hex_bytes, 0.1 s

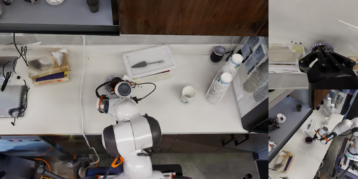R -93 1311 657, -11 90 43, -96 1 -27, 7. Camera 1384, 0 89 45, 100 0 0

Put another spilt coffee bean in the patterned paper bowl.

7628198957E77F97CEFFF
